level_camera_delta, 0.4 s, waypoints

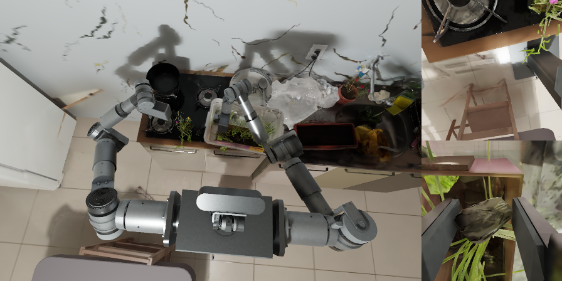R 71 1131 486, -2 100 0, 21 0 98, 30. L -253 1061 483, 0 100 -1, 95 0 -32, 80. Camera 1308, 0 94 33, 100 0 0

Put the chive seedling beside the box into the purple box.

R500503495500500498497
